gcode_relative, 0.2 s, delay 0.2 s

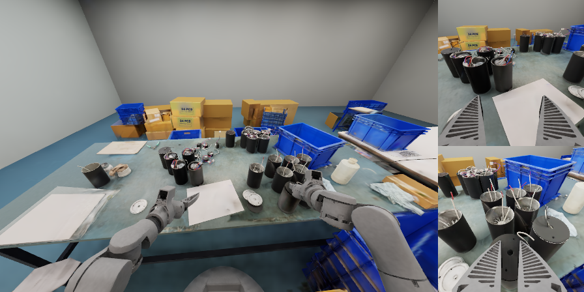R 491 -384 187, 73 -25 -64, -33 -94 0, 34. L 462 189 184, 85 -18 -50, -21 -98 0, 119. Base. Camera 56 24 733, 84 -1 -55, -1 -100 -1

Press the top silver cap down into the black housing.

T1 G91 G1 X-0.1 Y-0.9 Z-1.9 A0.0 B0.0 C0.0 S34.9
